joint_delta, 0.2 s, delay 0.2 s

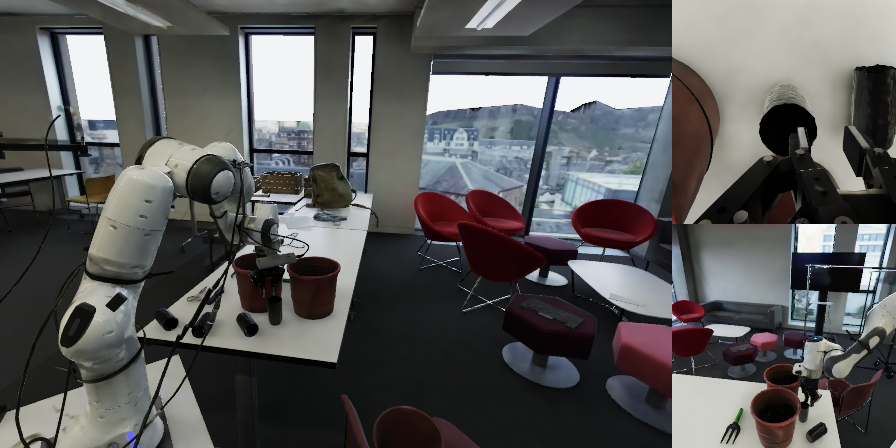R joints -9 23 42 -122 -22 137 -38, 479 306 141, 0 0 -100, -100 7 0, 31. Camera 38 -740 735, 56 78 -28, 82 -57 3

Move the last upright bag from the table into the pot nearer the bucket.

R517525485514480508515499
